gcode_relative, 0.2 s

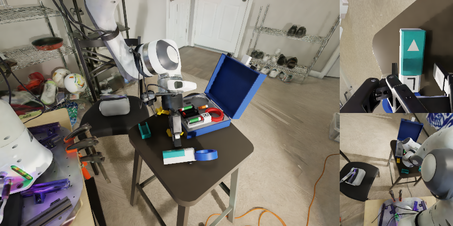R 449 -188 -3, -23 -64 -74, 33 66 -68, 54. Camera 223 -494 441, 41 65 -64, 86 -52 3

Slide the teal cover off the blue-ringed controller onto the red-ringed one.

G91 G1 X0.0 Y-0.3 Z-0.2 A0.3 B0.0 C-0.3 S54.0
